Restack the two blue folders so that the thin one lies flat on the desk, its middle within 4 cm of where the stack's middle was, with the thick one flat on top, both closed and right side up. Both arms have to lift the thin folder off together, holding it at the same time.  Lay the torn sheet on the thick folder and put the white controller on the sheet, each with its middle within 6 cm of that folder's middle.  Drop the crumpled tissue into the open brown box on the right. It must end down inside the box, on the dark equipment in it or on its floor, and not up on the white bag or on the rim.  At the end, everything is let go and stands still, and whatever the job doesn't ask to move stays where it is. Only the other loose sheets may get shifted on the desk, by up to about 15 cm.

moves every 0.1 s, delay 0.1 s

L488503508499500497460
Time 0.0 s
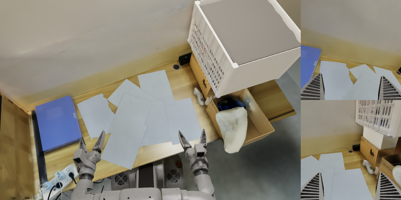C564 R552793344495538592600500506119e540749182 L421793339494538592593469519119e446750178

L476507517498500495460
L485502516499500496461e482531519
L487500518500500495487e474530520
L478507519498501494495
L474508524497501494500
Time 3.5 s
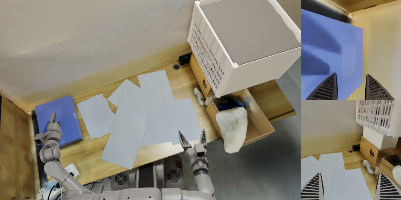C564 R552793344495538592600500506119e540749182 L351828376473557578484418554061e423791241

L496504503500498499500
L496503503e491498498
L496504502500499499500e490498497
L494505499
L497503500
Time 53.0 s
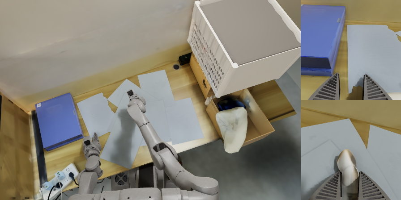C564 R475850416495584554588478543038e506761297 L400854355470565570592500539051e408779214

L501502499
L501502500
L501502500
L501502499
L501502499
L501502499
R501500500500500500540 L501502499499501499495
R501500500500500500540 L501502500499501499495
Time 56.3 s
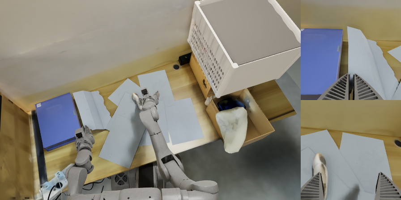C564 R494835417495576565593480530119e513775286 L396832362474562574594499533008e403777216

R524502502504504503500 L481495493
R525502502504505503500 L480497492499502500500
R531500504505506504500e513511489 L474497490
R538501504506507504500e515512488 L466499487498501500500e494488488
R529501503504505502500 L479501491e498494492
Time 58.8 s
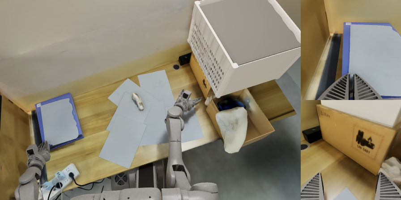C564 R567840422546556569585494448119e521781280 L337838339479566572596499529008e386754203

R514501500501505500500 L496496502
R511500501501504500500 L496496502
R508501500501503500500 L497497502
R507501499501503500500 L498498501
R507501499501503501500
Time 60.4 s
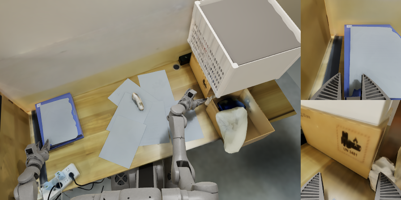C564 R578842423553555564579495439119e527781285 L335836340477565572596501529047e386754203

R521505509 L527479507501503499509
R511507504 L534489512502505499500
R505510502 L537494515503506499500
R504511501 L536496517504506500500
R502511500 L535497518504506501500
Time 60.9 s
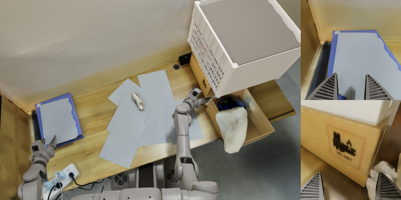C564 R585845427553555564579495439119e530780289 L348830345482563576597499524059e388754202

R502511499 L535499518504506500500
R502507500 L522498513503504500500
R502506500 L522497514503504500500
R501508499 L530498517504505500500
R501510498 L535497520505506500500
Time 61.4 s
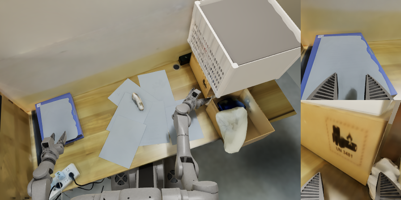C564 R585849427553555565579495439119e531780290 L361830352488559580599499516059e388757203

R501508498 L522496514503504501500
R499505498 L523497514503504500500
R496505496 L530499516503505500500
R494504495e502503496 L535499518503505499500
R494505496e503503496 L522497513503503500500
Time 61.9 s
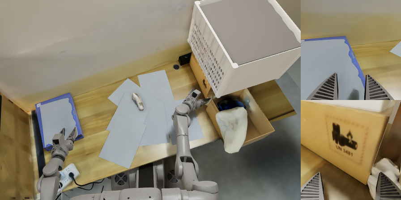C564 R584850427553554565579495439119e531780290 L375831360494555583600498508059e389760206

R493505495 L523496514503503500500
R490505493 L530498515502504499500
R486505492 L535498518503504498500
R489505494 L522497513502503499500e505510508
R484505493 L522497512502502498500
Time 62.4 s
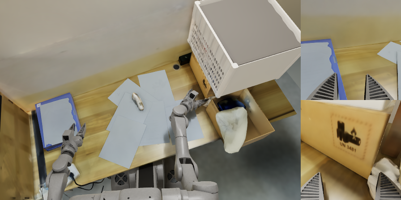C564 R581850425554554565579495439119e530781288 L388831367500552586600497502059e390764211

R478505491 L530500513501503498500
R474505489 L537501515501503497500
R482505492 L522499511
R482506492 L522499510501502498500
R478505491 L530501512500502497500
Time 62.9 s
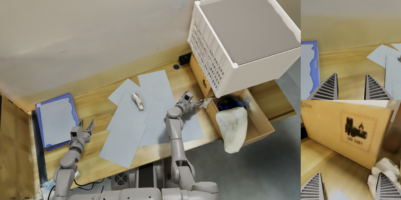C564 R573849422554554565579495439119e526781285 L401831373504550587600493499059e392769215

R474505490 L536502514500502497500
R482506493 L523500510
R481506493 L523500510501502497500
R477505492 L530502511500502496500
R473506491 L535502513500502496500
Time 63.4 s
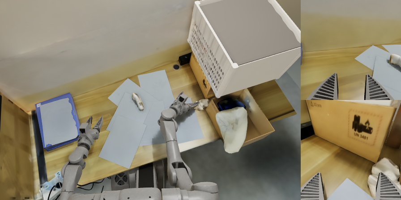C564 R564849419554554565579495438119e522781282 L415832378509549587599488496059e394774221

R482506493 L522501510
R481506494 L522502510500501498500
R477506493 L529503511499502497500
R473506493 L535503513499502496500
R481506494 L522501509e512510510
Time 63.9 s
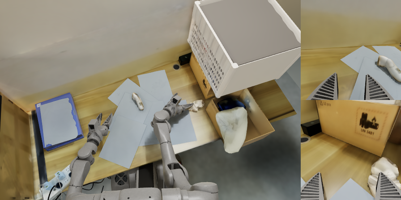C564 R554849417554554565579495438119e518780280 L429833384514548586598483493059e398779228

R490498495 L523501509500500497500
R495490496e502503494 L531503510499500496500
R496485497e502503494 L536503512498501496500
R501490498 L522501509
R505495494500502500500 L523501509498500498500
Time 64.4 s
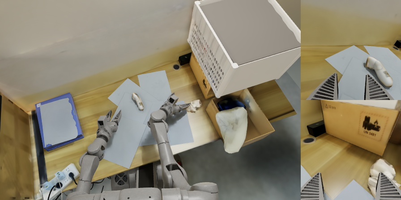C564 R550846416553555565579496439119e517780279 L442835389517548586597477493059e404784234

R509496490501505500500 L530503510497499497500
R510496488502506500500 L537502512497498496500
R508497492501504500500 L523501509498499497500
R512495489502505499500 L524501508497499497500
R516492485503508499500 L530502509496498497500
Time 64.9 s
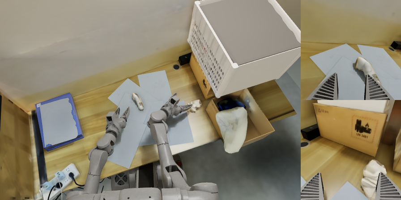C564 R553842413557553562575497434119e516780277 L455835395518551584596472496059e413788242

R517493483503509499500 L537501510496498496500
R512495488502506499500 L525500508497498497500
R511496490501505499500 L521500506498499497500
R511495490501505499500 L520501505498499498500
R510495491501505500500 L519502505497499498500
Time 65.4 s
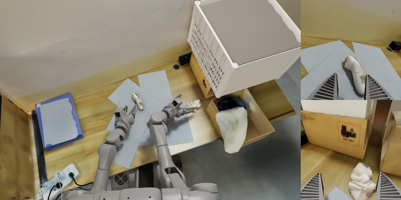C564 R560839407565550558567498426119e515780275 L467836399517554582594467502059e422791249

R507497492501504500500 L516501505
R506498493501503500500 L514501503498500499500
R505499494 L511501502
R506499495501502500500 L509501502499500499500
R505499495 L508501501e509501502
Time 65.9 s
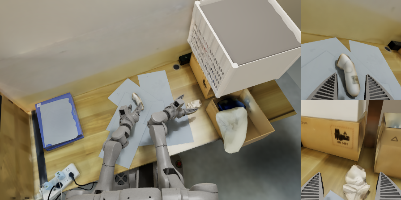C564 R562837405567549555564500423119e513778275 L473836401517556581594465504059e427791253

R505500495500502499500 L507501501
R505500495500502499500 L508501501499500499500
R504500495500502500500 L507502501
R504500496 L506501500
R503500497 L503501500
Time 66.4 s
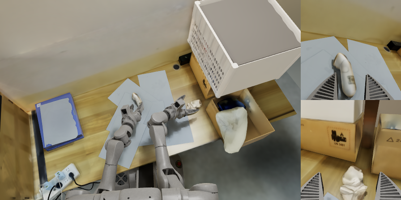C564 R564836404569548554562500421119e512778274 L476837402517556581593464505059e431791254

R502501498
R502501498
R503501498
R503501498
R501501498
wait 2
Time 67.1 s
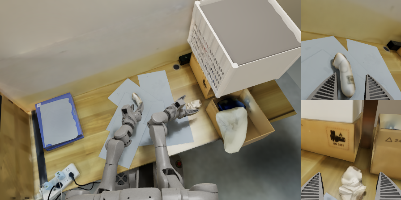C564 R564837403569548554561500421119e512778274 L477837402518556581593464505059e431791255

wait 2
R506507505500496500500 L501509504498496502500
R511516509500491500500 L501517508496492505500
R515524510500489500500 L504518514497490505500
R515524509499490500500 L504515516498491504500
R513521508499492500500 L504513514499493503500
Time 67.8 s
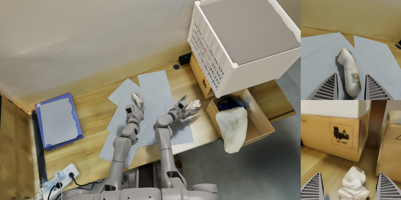C564 R568842407563548562570501428119e516781272 L477844405506561579594471516059e437791260

R508512505499495500500 L502506510500496502500e500497516
R505512503 L501504509e493497515
R503513504 L497505511
R503511505e510503505 L499505511
R502508506e510503505 L502503509
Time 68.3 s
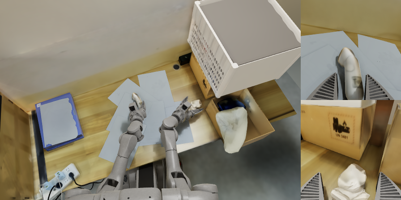C564 R572849409559549564574500432119e521784272 L477849410500562578595475520059e438789267

R503505505 L501502507
R501504505 L500502506e494498510
R500504505501499500500 L500501506e493498511
R500504505 L498501506
R500505504 L499501506
